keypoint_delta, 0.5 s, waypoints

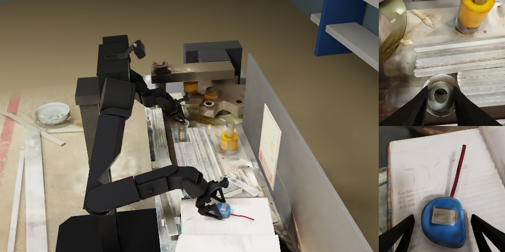R 112 1116 1111, 66 74 -13, -20 1 -98, 79. L -32 1158 1748, 61 79 4, 7 0 -100, 35. Camera 1286, 0 56 83, 100 0 0

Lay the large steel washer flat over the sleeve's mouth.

R500500500501500504499500496 L500501499501501480498501520
